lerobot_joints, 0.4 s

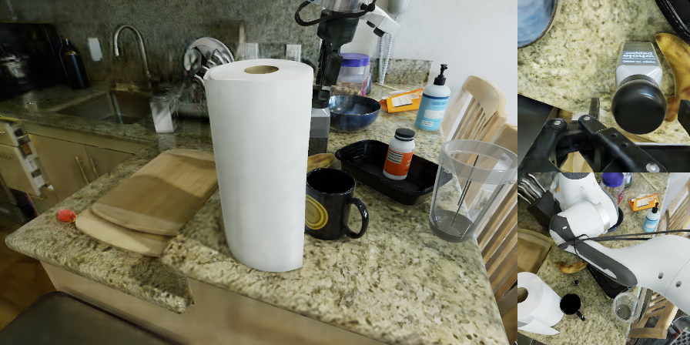R joints 7 24 -5 -80 3 115 -48, 733 39 168, 18 0 -98, -73 67 -14, 76. Camera 270 566 373, 68 -51 -53, -60 -80 -2
{"j1.pos": 6.8, "j2.pos": 24.5, "j3.pos": -5.0, "j4.pos": -79.8, "j5.pos": 3.1, "j6.pos": 115.1, "j7.pos": -47.9, "grip.pos": 87}

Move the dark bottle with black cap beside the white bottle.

{"j1.pos": 6.8, "j2.pos": 24.0, "j3.pos": -4.9, "j4.pos": -83.2, "j5.pos": 3.5, "j6.pos": 119.3, "j7.pos": -48.6, "grip.pos": 87}
